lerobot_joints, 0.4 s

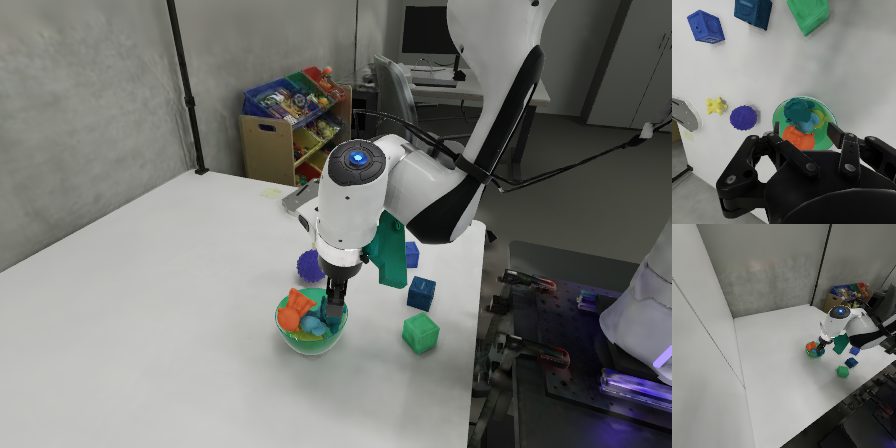R joints -3 27 15 -129 -60 149 49, 536 85 157, 19 -31 -93, -24 91 -35, 75. Camera 355 572 641, 29 -79 -53, -94 -35 0
{"j1.pos": -3.1, "j2.pos": 27.0, "j3.pos": 15.1, "j4.pos": -128.7, "j5.pos": -59.7, "j6.pos": 148.8, "j7.pos": 48.8, "grip.pos": 85}

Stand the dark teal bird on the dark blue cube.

{"j1.pos": -2.3, "j2.pos": 27.4, "j3.pos": 14.5, "j4.pos": -127.9, "j5.pos": -60.4, "j6.pos": 148.1, "j7.pos": 49.7, "grip.pos": 85}
